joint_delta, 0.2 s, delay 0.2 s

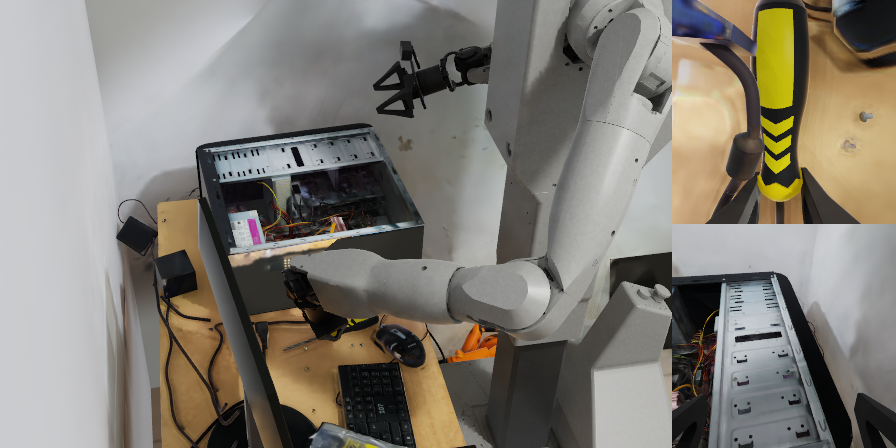R joints 56 0 -17 142 -13 -17 3, 291 -333 276, 93 -12 -35, -13 -99 1, 89. L joints 35 36 -67 -79 -31 -39 69, 475 105 16, -28 -25 -93, -27 95 -18, 25. Camera 710 1478 1378, -14 -78 -62, -98 17 0

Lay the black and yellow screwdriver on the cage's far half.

R500500500500500500500499 L504514504498514487506475
